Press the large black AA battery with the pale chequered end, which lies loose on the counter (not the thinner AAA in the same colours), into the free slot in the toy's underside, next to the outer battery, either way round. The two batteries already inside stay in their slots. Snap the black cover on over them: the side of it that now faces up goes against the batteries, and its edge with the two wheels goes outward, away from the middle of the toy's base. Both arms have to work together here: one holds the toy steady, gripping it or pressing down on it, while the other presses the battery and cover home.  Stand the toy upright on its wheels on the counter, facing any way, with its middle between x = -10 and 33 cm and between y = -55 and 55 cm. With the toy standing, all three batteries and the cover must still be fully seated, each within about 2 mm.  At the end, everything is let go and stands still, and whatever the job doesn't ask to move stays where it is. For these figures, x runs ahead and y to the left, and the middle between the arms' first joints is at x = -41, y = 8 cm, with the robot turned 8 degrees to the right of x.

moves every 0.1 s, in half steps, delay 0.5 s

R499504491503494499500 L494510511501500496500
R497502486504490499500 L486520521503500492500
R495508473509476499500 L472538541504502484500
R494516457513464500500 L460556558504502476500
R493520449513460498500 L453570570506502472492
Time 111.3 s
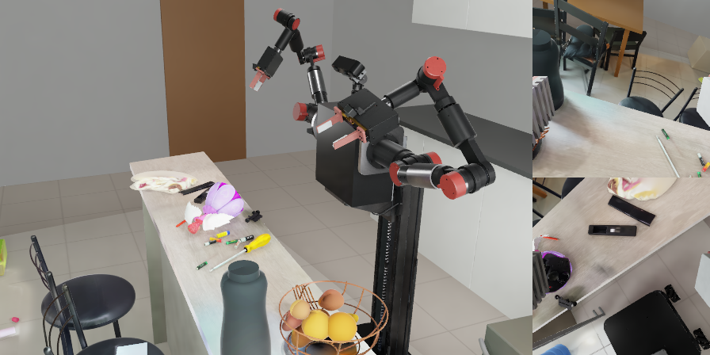C520 R489612804447582480520535592070e544590874 L538599581414539467455471584070e627616559

R493520442516456497500 L448578579506504470492
R493522442518454498500 L447580581507504469492
R491522442518452498500 L447580581507502469494
R491524442518452496500 L447580581507502469492
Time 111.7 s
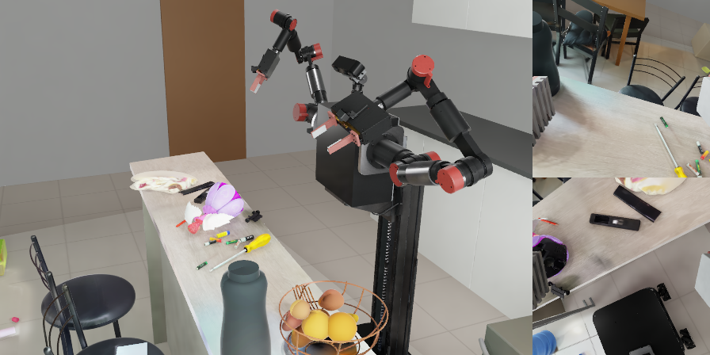C520 R488614798451584477506529596070e541588872 L534606587418547469453473584070e624610561

R491522442518454496500 L449582582507504469494
R491522442516454497495 L449582582507504469493
R492524440513452498495 L449582582507504469494
R492524440511452500500 L449582582509504469493
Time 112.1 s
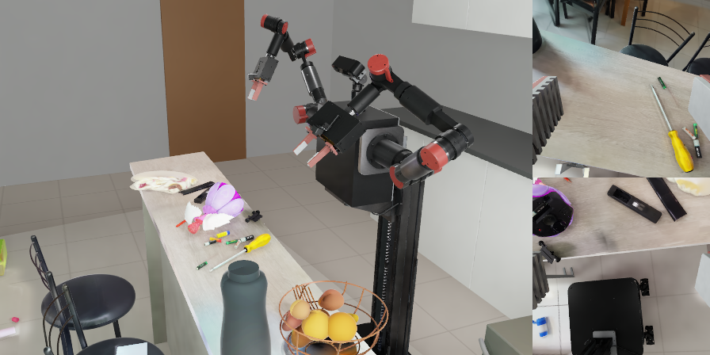C520 R487620786462588472470517594070e532584867 L523622604430566474449479583061e612595568

R492522440508452501500 L449582582509504469494
R492522440504452499500 L449582582509504469492
R490522439503450499500 L449582584509504469494
R489522441502450501500 L452586580509504469493
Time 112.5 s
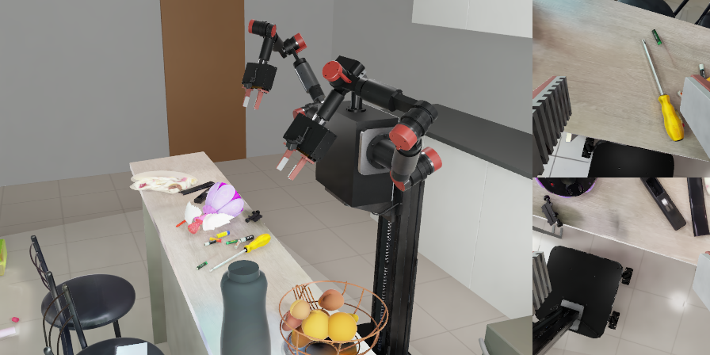C520 R486625774473592472441507580068e522580859 L514637619444580479447485583054e595585577

R491524442502450501500 L454590579508504471495
R492524440503450499495 L459598572508502473495
R492524440503450499495 L461606567507502475500
R492528440502452501500 L470612555507502481500
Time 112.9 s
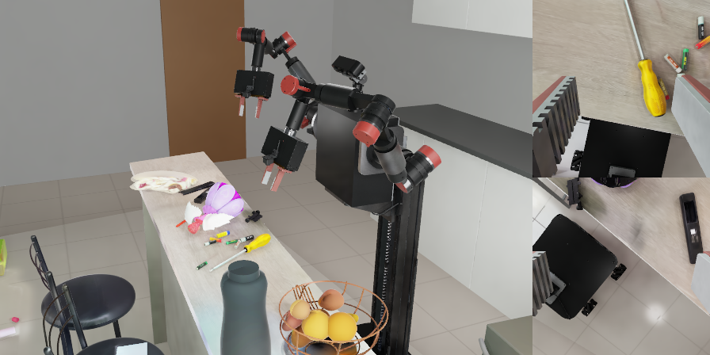C520 R485631759487594469411503546066e509579848 L501656639466593488446492584045e570585593

R492532440502454501500 L477612547505502485500
R498546440500458500500 L481594534503502486500
R503560439498462499500 L486576527502502490500
R503568444497468501500 L491554520502502494500
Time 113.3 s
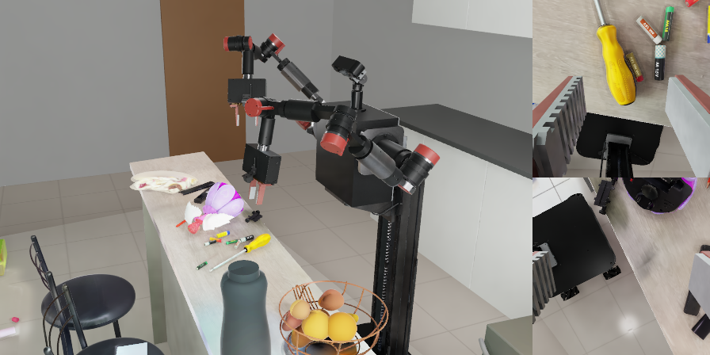C520 R484635747499594467401503511064e499582838 L492672654484599495447496585039e551594606

R504572448497474501500 L495534513
R505560457498480499500 L496516505
R503548467498484499500 L499506502
R499532478497490501500
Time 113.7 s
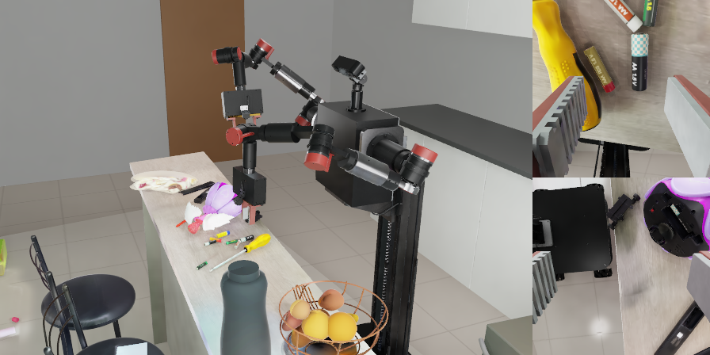C520 R483645733512594469404502471062e488588823 L486695664498600499448500585038e539609616

R498520487500494500500
R496508492
hold
R496498501
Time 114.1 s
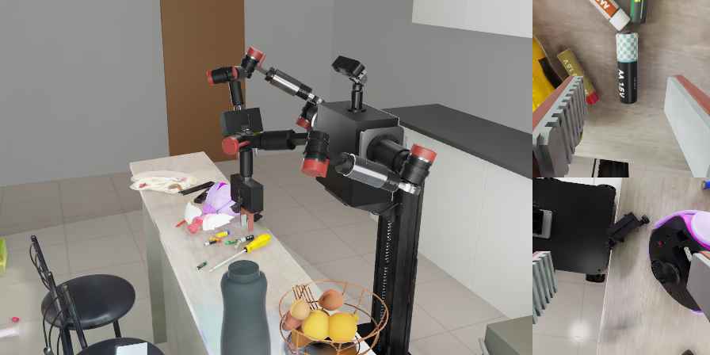C520 R485659722518594470412502452062e481595814 L485701666500600500448500586038e537614619

R496498501
R496498501
hold
hold
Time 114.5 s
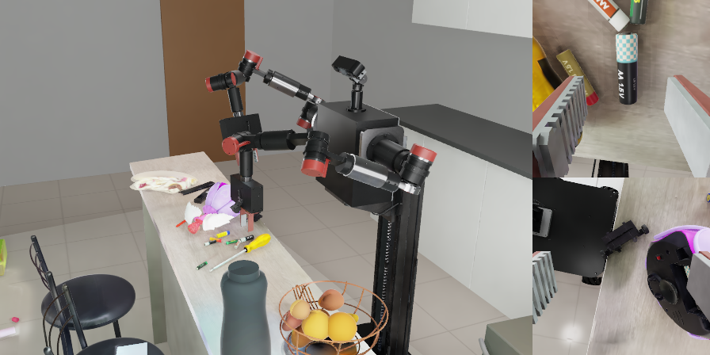C520 R486662719520593470415501448062e479597811 L485701666500600500448500586038e536614619

L499508502501500498495
L499514502501498498495
L499524502501496498492
L499532502501496498494
L501532503500498500495
L499526502
L500520500
L500514500
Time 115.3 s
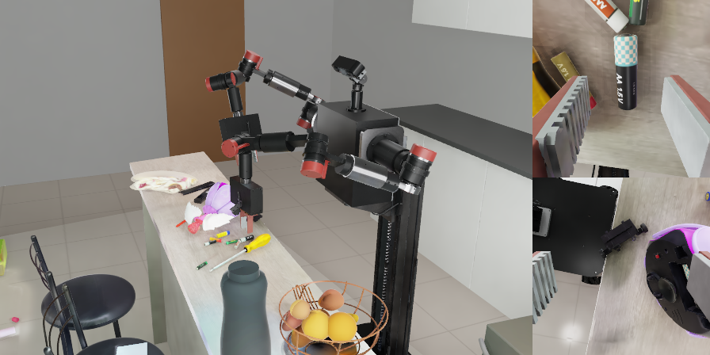C520 R485662719520593470415501448062e479597811 L485703666500600500448500586035e536615620

L500506500
hold
hold
hold
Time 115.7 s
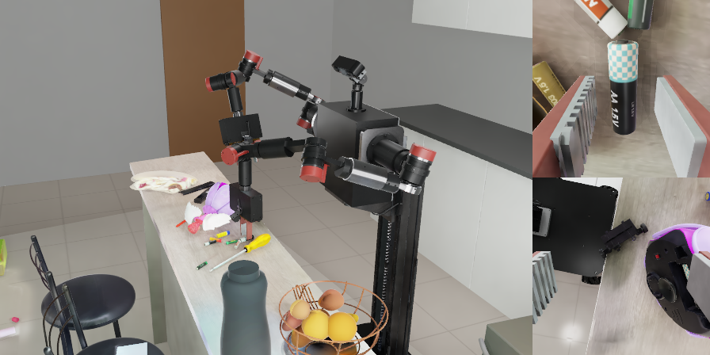C520 R485662719520593470415501448062e479597811 L485710667500600500447500585028e535619620

L500502500
L502506501
L502504501500500500495
L501502498500500500495
L500500500500500500493
L500500500500500500493
L500500500500500500493
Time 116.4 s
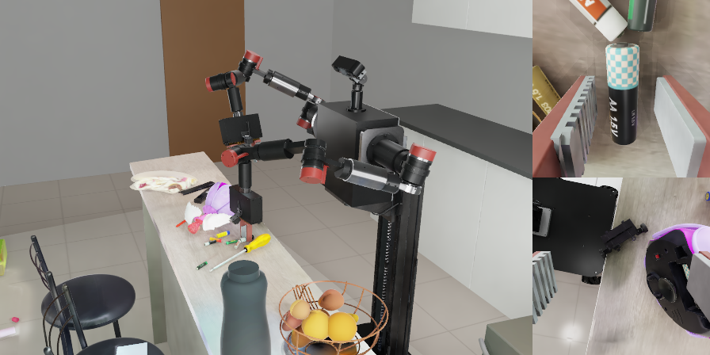C520 R485662719520593470415501448062e479597811 L485711667500600500447500584028e535620620

L500500500500500500493
L500500500500500500493
L500500500500500500494
L500500500500500500495
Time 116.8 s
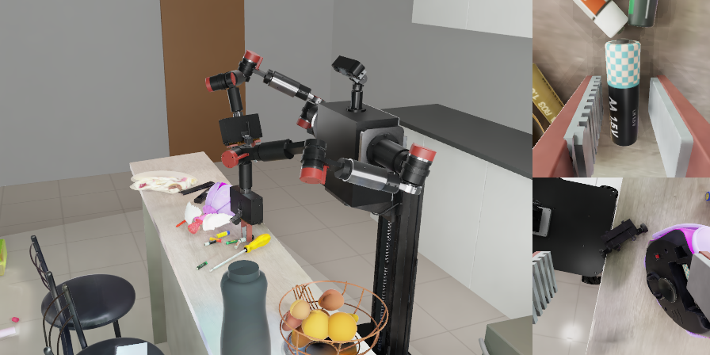C520 R485662719520593470415501448062e479597811 L485712667500600500447500585021e535620620

L500500500500500500495
L500500500500500500495
L500500500500500500506
hold
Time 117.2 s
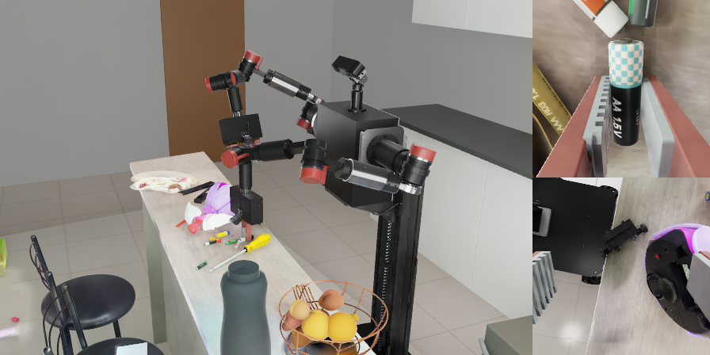C520 R485662719520593470415501448062e479597811 L485712667500600500447500585014e535620620

hold
hold
L500492500
L500482500
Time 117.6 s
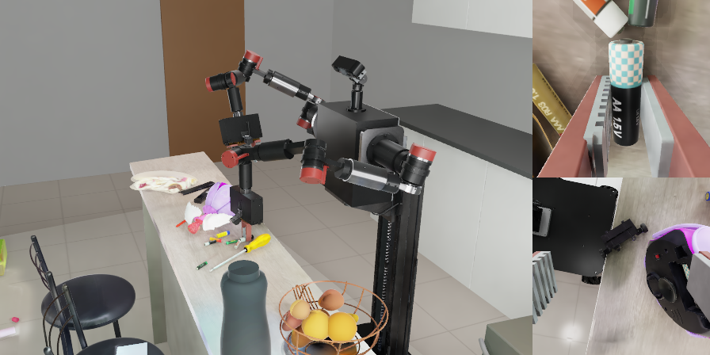C520 R485662719520593470415501448062e479597811 L485712667500600500447500585013e535620620

L510480514
L521482529
L518502526
L512520519
L505520508
L501516503
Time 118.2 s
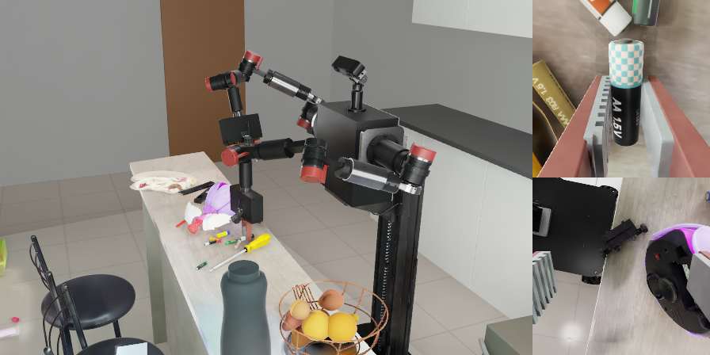C520 R485662719520593470415501448062e479597811 L485711667501600500447500585013e535619620

L500508500
hold
hold
hold
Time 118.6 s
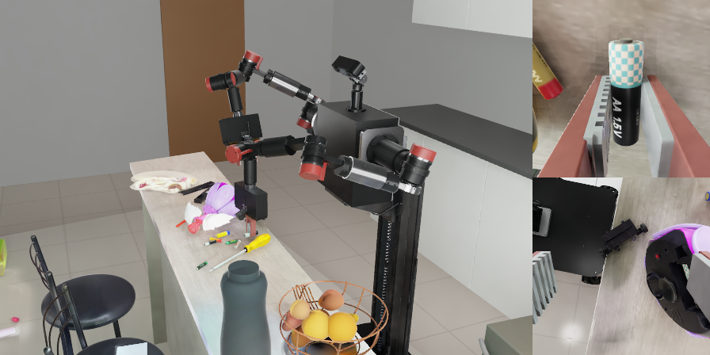C520 R485662719520593470415501448062e479597811 L488710672500600500446500584013e535618622

L500500500500500500514
L500502500500500500513
L500502500500500500506
hold
hold
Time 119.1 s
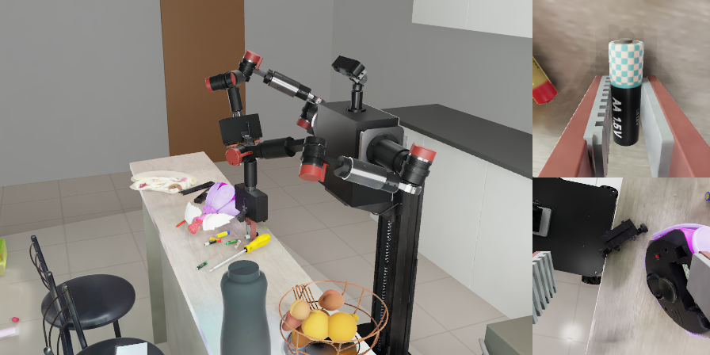C520 R485662719520593470415501448062e479597811 L489712672500600500447500585013e535619622

hold
R500508489 L500482500
R498516476 L500462500
R499532451 L506434483506500506500
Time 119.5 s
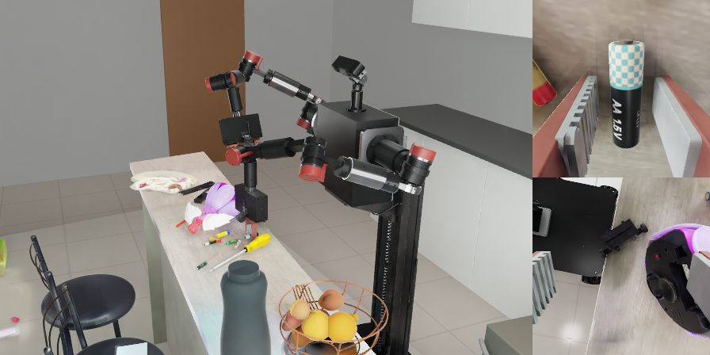C520 R485662719520593470415501448062e479597810 L489712672500600500447500585026e535618621

R497546431 L512412462512498513500
R498556416500498500500 L515406435520496522493
R498562406 L521408418524498528493
R501570409500496500500 L520408414525496530492
R504574412 L520410416527496531493
R508580424 L514404424529496532492
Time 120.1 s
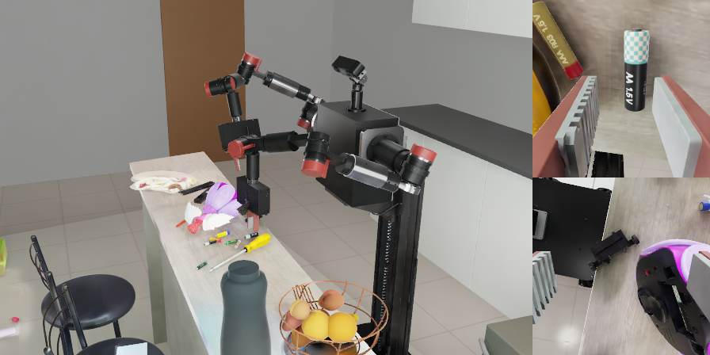C520 R485666713519593470415501448062e479599805 L490705671499600502447498585026e537614618

R513584435 L511396429532494530494
R513572452 L508394441530496530494
R512560466 L505396451528496529495
R507542479 L503412461525498524500
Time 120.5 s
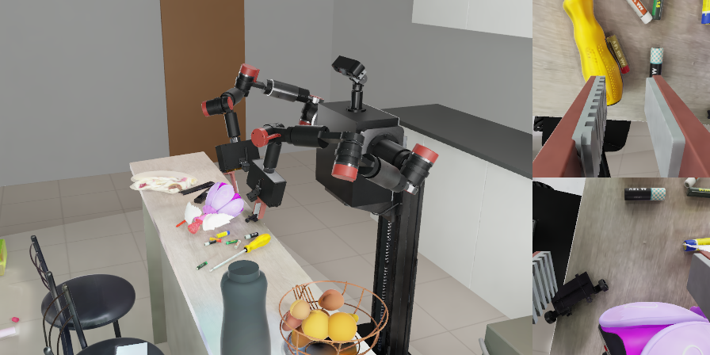C520 R484681692520593469415500447062e479609784 L495683653478595521448470580017e558607585

R506526489 L503428467520498520500
R504512495 L501452479512498513495
L500470487508498507495
L502486494
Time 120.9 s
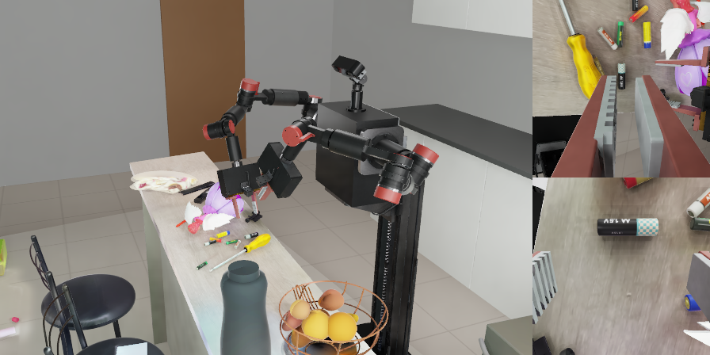C520 R486697679520593470416501446062e481619771 L497660640456581540457442569007e582613565

hold
hold
hold
R499506497
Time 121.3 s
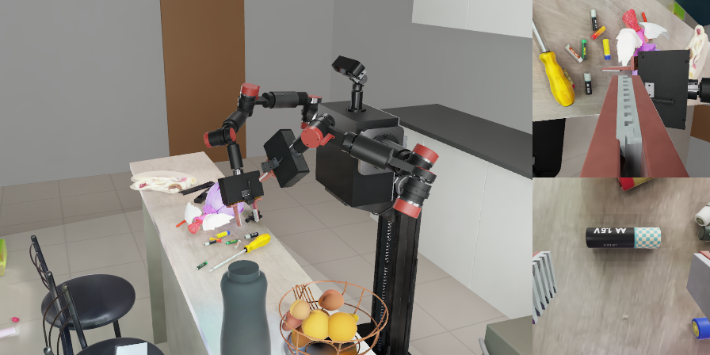C520 R487702677520593470416501446062e482623768 L498647634446569549465429561000e593619559

R502512494
R505520491
R505528491500502500500
R505528491
R505524491
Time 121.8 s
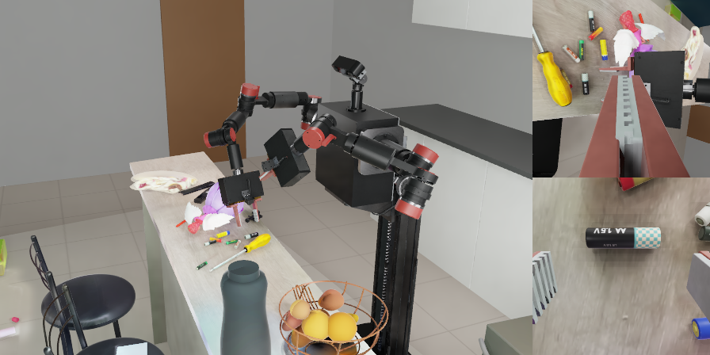C520 R486702677520593470416501446062e482623768 L498645634445567549465428559000e594620559

R505516493
R503512497
R501506498
hold
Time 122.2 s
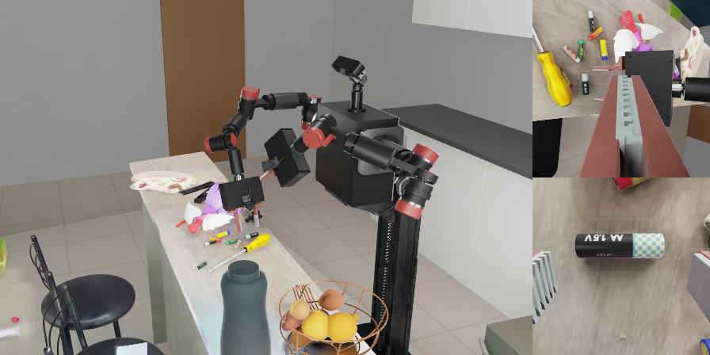C520 R487707675520593469415500447062e482626766 L498645634445567549465428559000e594620559

hold
hold
hold
R502504501500498500495
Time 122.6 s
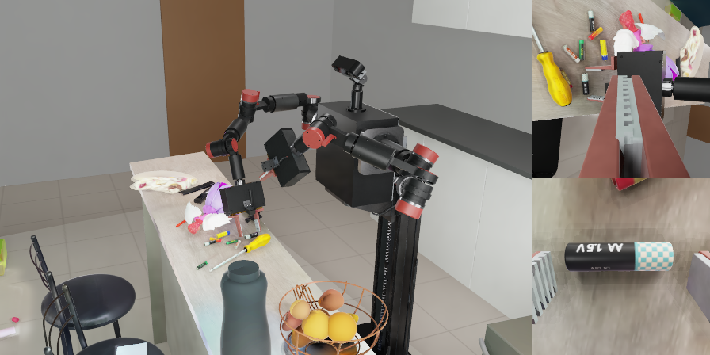C520 R488710674520593469415501447062e483628765 L498645634445567549465428559000e594620559

R503506499500496500495
R503504499500498500488
R502502501500500500488
R498500499500500500488
R500500500500500500488
R500500500500500500488
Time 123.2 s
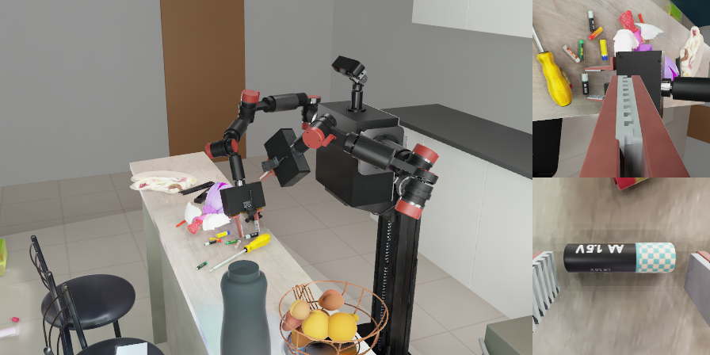C520 R488710674520593470415501447060e483628765 L498645634445567549465428559000e594620559

R500500500500500500494
R502500501500500500494
R498500499500500500494
R500500500500500500504
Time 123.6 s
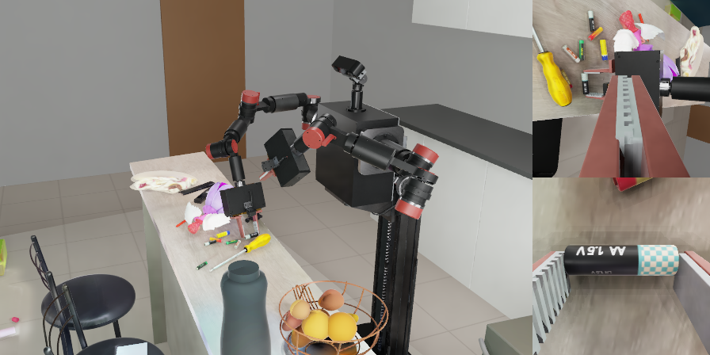C520 R488711673520593470416500446049e483629765 L498645634445567549465428559000e594620559

hold
hold
hold
hold
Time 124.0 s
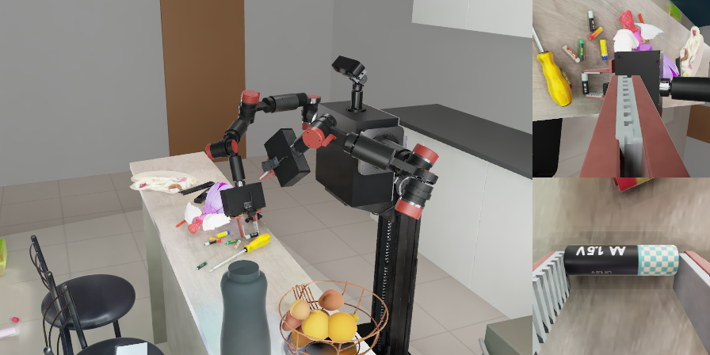C520 R488711673520593470416500446049e483628765 L498645634445567549465428559000e594620559

R500484500499504502500 L494504511
R500470500499508502500 L489508519
R499444508494518504500 L477514541
R501422515492530505500 L467520556
R500424542488538509500 L460526569
R505434568486544510500 L457528578
R504444584484546509500 L456528580
R507450587482544508500 L454528579
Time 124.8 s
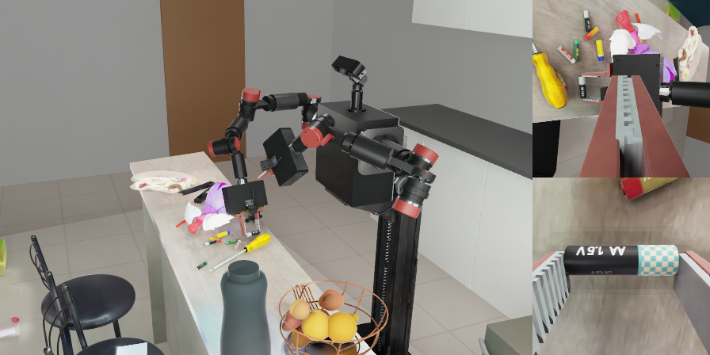C520 R490707674518593468413499450049e483624767 L496646637445567550465427559000e591619560

R504458589478544509500 L457528578
R498464589476546508500 L456528580
R477480581476540506500 L456528580
R477492545484522503500 L477518545
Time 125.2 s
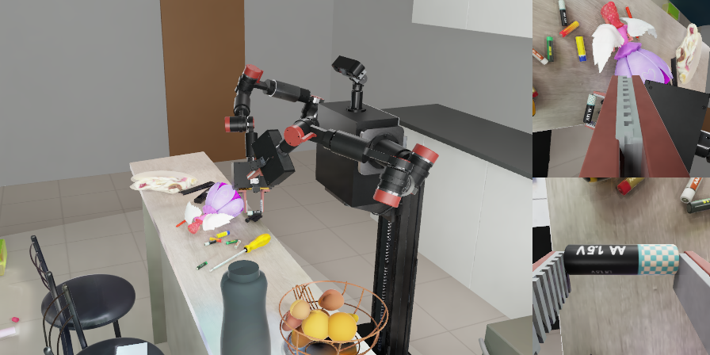C520 R491692685501590457402492481049e483603783 L487651652445567550465427559000e578614566

R478498537488518504500 L477518545
R481500536487520502500 L480512533
R466504547482524504500e464522540 L477518547
R445512559473536503500e418562564 L460524569
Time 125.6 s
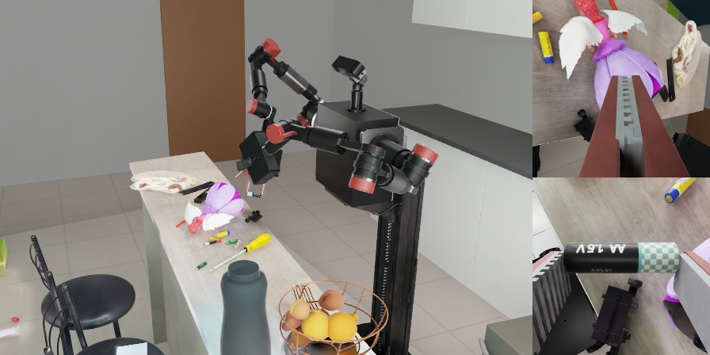C520 R490685704479582446403488520049e495580798 L477657669445567550465427559000e564609577

R450512550476530502500 L461534579
R462512541478524501500 L460540577
R473508528487516502500 L464544572
R485506518494510500500 L467546569
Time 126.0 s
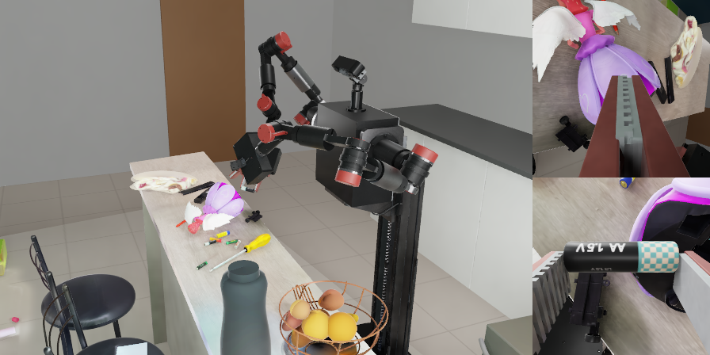C520 R485685714468575442408490538049e502574801 L472660678445567550465427559000e556608585

R493502508496504501500 L473540556
L482534544
L487522529
L493514519
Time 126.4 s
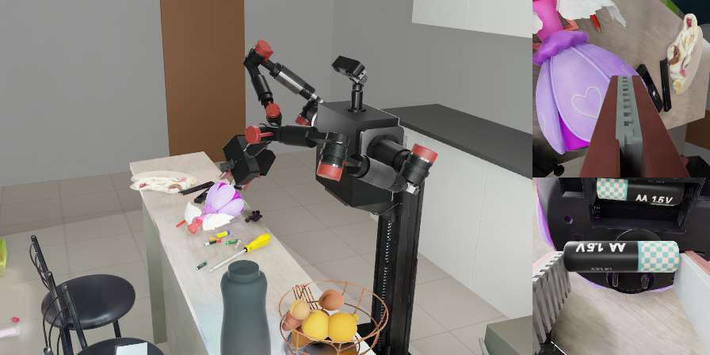C520 R476687723454565439418496557049e488585811 L464666692445567550465427559000e547609598

L497506509
L499504504
hold
hold
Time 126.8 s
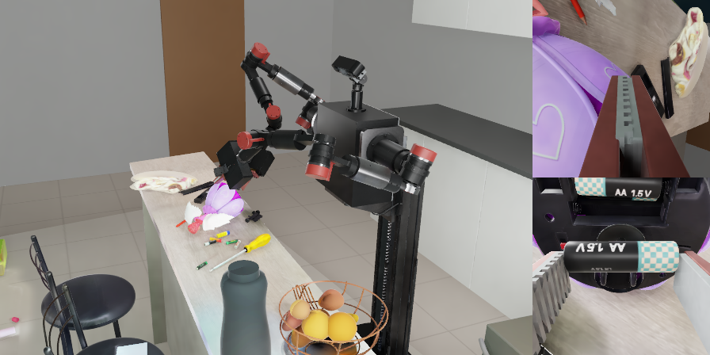C520 R474687725452563439420498560049e485588813 L457675705445567550465427559000e539613610

hold
hold
R496502494498500499500 L499506497
R491504488496502499500 L498512495
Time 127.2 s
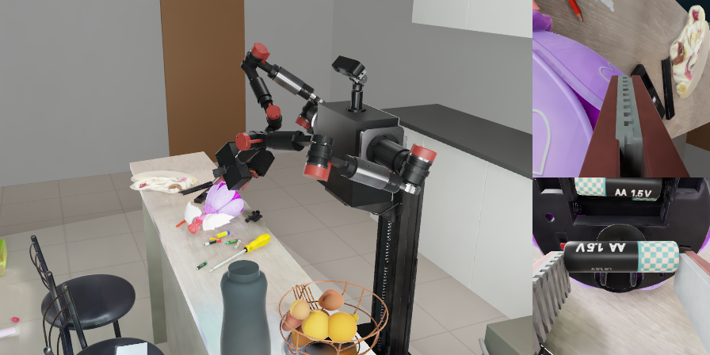C520 R474687725452563439420498560049e485588813 L456676707445567550465427559000e538614612

R487508483492502499500 L496518494
R484510479490500498500 L496524494
R488510485494500498500 L499520497
R493506489496500499500 L501514498
R498502495 L501506498
hold
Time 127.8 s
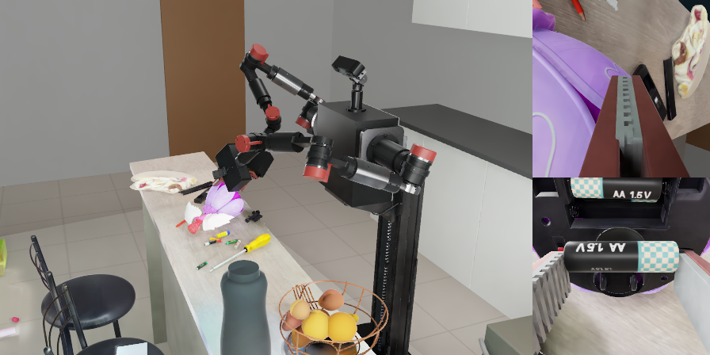C520 R473688724452562438421499561049e484590813 L456678707445567550465427559000e538615612

hold
hold
L500504500
L500506500
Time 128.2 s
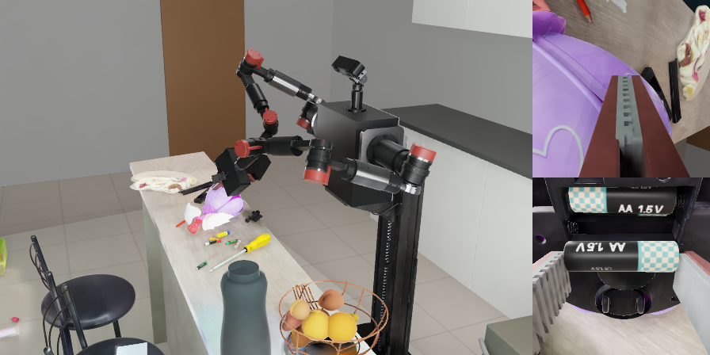C520 R470690721452559435421503561049e481595813 L455681706445567550466427559000e538617612

L500504500
L500506500
L500504500
hold
L501504498
hold
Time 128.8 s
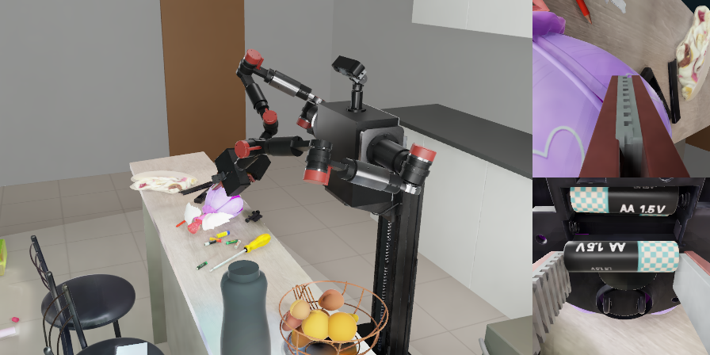C520 R470690721452559435421503561049e481595813 L455681706444566550466427559000e538617612

R492498497505500498500
R484494496508500495500
R488496493506500496500
R491502490
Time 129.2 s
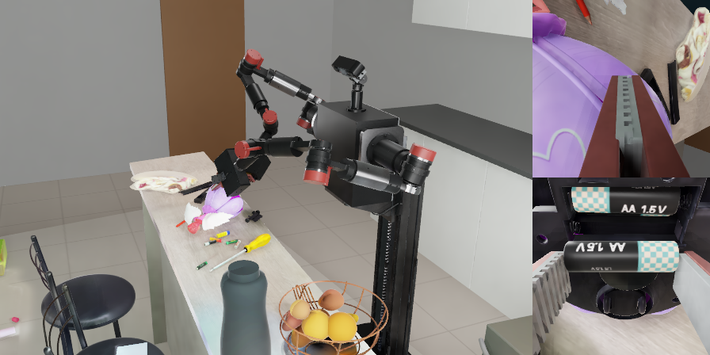C520 R470690721452559435421503561049e481595813 L455682706444566550465427558000e537618612

R495504492
R496504494
R494502498
R492502504
R497500503
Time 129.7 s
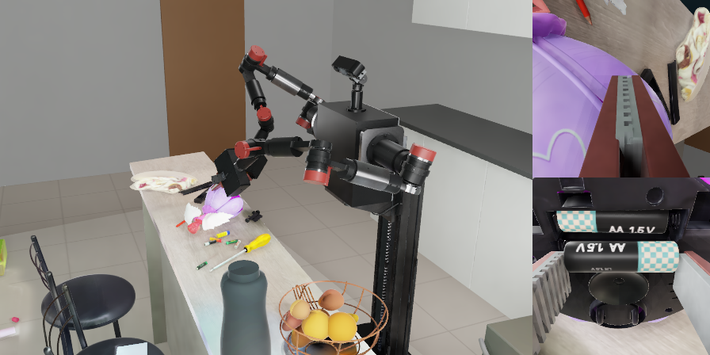C520 R468689720454563437421504562049e483591813 L455682706444566550465427558000e537618612

hold
hold
hold
R499502502500500500514
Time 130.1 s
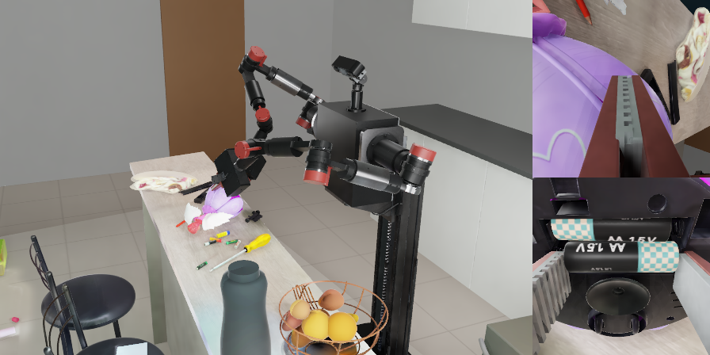C520 R467690718454563437421504561049e483591812 L455682706444566550465427558000e537618612

R500500500500500500508
hold
hold
hold
hold
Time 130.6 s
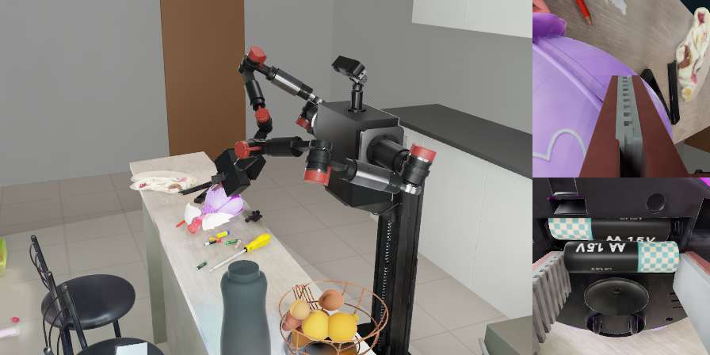C520 R467690718454563437421503561052e483591812 L455682706444566550465427558000e537618612

hold
R507500509
R517498517498500499500
R511498510498500499469
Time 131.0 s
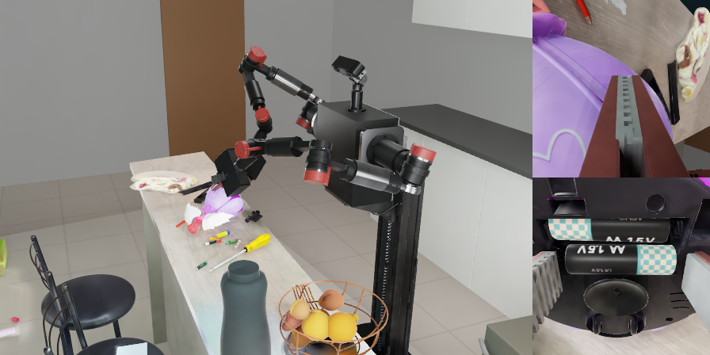C520 R467690718454563437421503561057e483591812 L455682706444566550465427558000e537618612

R501500503498500499469
R500500500500500500479
R500500500500502500491
hold
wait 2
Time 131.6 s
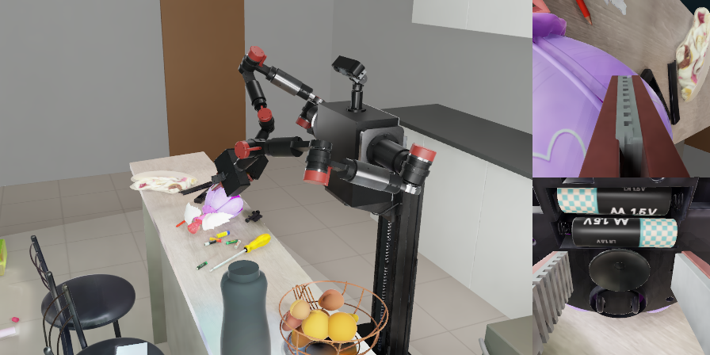C520 R469690721455563437421504561041e483592814 L455682706444566550465427558000e537618612

hold
R496502494
R491504488
R491506488
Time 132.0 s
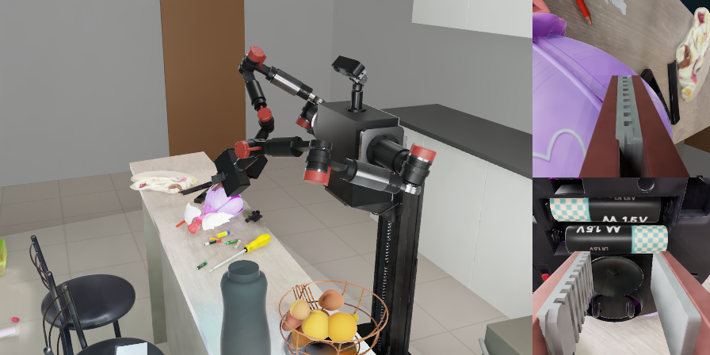C520 R468689721454563437422504562027e483592814 L455682706444566550465427558000e537618612

R493506491
R494504494
R498502495
hold
hold
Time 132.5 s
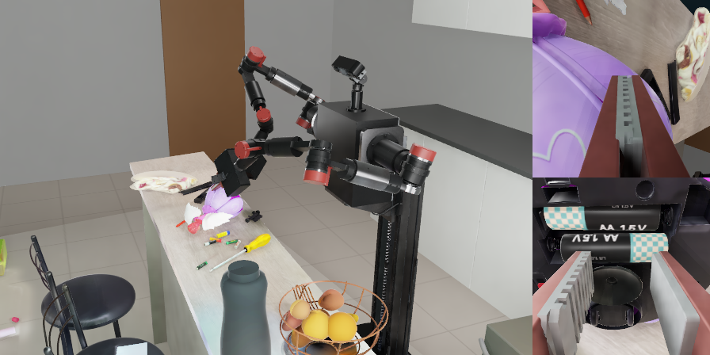C520 R467690720453563437422504562027e482592813 L455682706444566550465427558000e537618612

hold
hold
R505492508 L500500500
R511484517500498500500 L500498500
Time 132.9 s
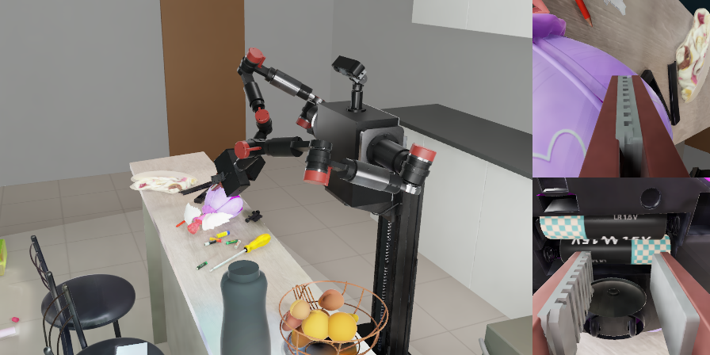C520 R466690718454562437422504562027e482593812 L455682706444566550465427558000e537618612

R519466530493488502500 L503494499
R524450540488480504500 L503488499
R516440544479470505500 L501480498500500500514
R510434544472458507500 L501474498499500497506
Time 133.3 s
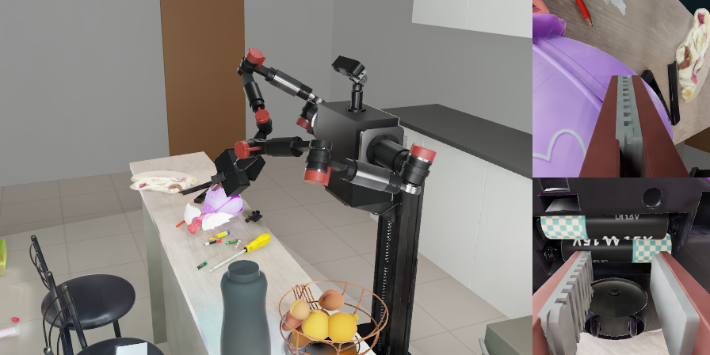C520 R466690718454562437422504562027e482593812 L455682706444566550465427558000e537618612

R503436544467456509504 L522468499494494487500
R502440541464454511500 L543466498491486478500
R497450539464456511500 L565480502487482470513
R492458533464458511500 L579500505485480465513
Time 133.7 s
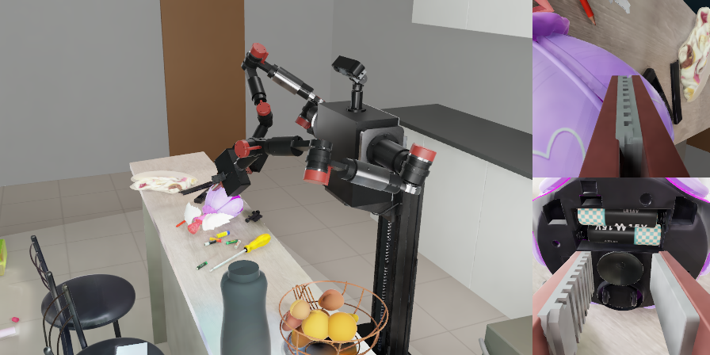C520 R471683725462558428414507551027e487592829 L455681705445567549465428559003e538616612

R492472527469466508500 L583510506483478464514
R493482521475472506500 L584516509483476464509
R493490512482482504500 L575536516482478466511
R497494508489490502500 L566554524481478470508
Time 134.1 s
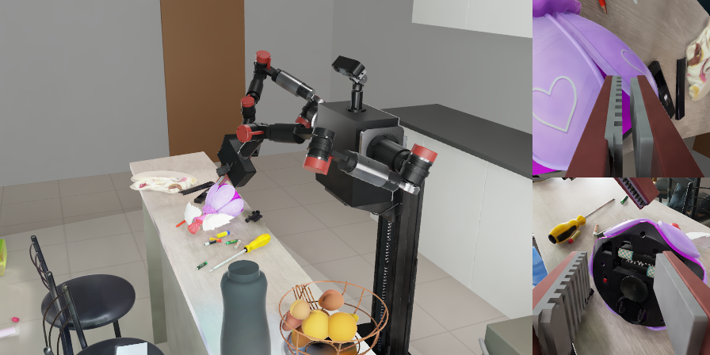C520 R473669733489534407401508515030e496606861 L462675704451577542451436560007e539609616

R501496504496494501500 L550568526484482475508
L534574529488486481506
L525564524490488486505
L520554522491492490500
